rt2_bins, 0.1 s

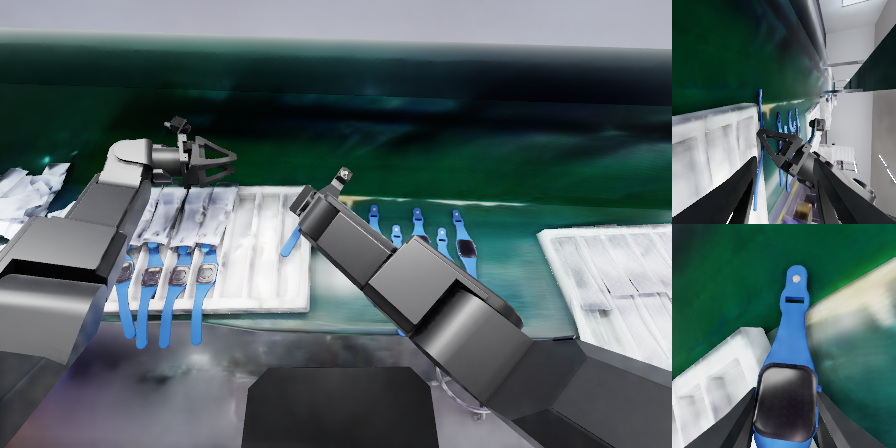R 602 66 31, 58 13 -80, -42 -79 -44, 42. L 639 236 148, 27 -91 -31, -8 -35 93, 42. Base. Camera 220 24 625, 50 -1 -87, -1 -100 1

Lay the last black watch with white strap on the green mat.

0 128 129 128 128 128 128 255 128 128 128 128 128 128 143 128 128 128
